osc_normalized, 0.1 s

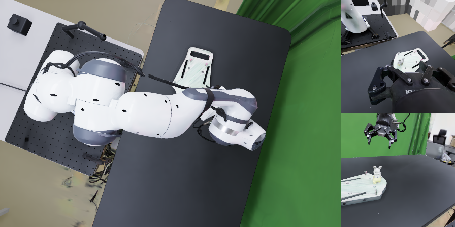R 488 190 192, -65 33 -68, 40 91 7, 88. Camera 435 10 1187, -3 6 -100, 93 37 0

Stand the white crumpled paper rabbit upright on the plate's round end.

[0.003, -0.001, 0.000, 0.000, 0.000, 0.000, -1.00]
